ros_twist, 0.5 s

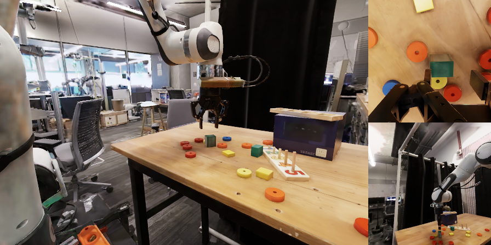R 556 140 80, -2 0 -100, -86 51 2, 52. Camera 65 -305 231, 63 75 -20, 76 -65 -3

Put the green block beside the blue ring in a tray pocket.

twist: {linear: {x: 0.007, y: 0.004, z: -0.012}, angular: {x: 0.00, y: -0.01, z: 0.04}}
gripper: {position: 0.052}
